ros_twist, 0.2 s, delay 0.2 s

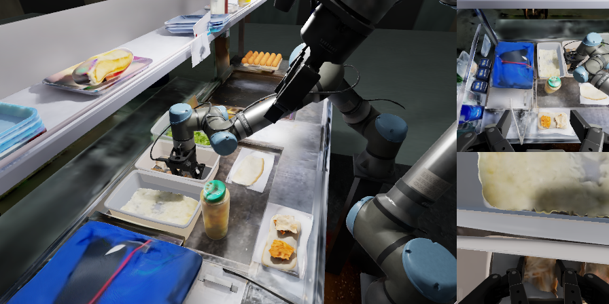R 709 56 0, -1 5 -100, 99 13 0, 49. L 375 332 526, 49 -1 -87, 0 -100 2, 88. Camera 321 747 740, 25 -76 -60, -95 -31 0

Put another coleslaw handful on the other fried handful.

right_twist: {linear: {x: -0.013, y: -0.005, z: 0.125}, angular: {x: -0.02, y: -0.03, z: -0.02}}
right_gripper: {position: 0.030}
left_twist: {linear: {x: 0.000, y: 0.000, z: 0.000}, angular: {x: 0.00, y: 0.00, z: 0.00}}
left_gripper: {position: 0.088}
